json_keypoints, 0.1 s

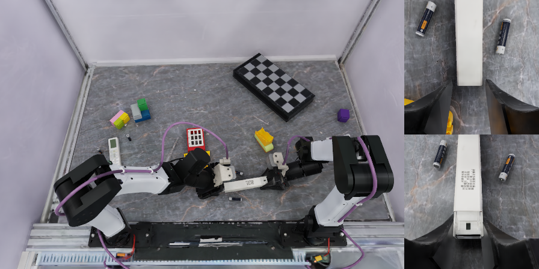R 173 -163 19, -11 91 -40, 99 11 -1, 29. L 156 -7 28, 9 -72 -69, -99 -12 -1, 40. Camera -164 13 955, 49 3 -87, 0 -100 -3
{"right": {"points": [186.5, -272.3, 66.9, 149.1, -165.9, 19.0, 197.6, -160.4, 18.4]}, "left": {"points": [145.0, 79.3, 110.6, 126.1, -10.2, 27.4, 185.7, -3.1, 27.9]}}

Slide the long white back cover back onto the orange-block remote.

{"right": {"points": [190.8, -273.8, 67.1, 163.2, -167.7, 16.1, 192.9, -164.3, 15.9]}, "left": {"points": [141.7, 86.8, 109.3, 121.0, -2.0, 25.5, 181.4, 4.4, 25.9]}}
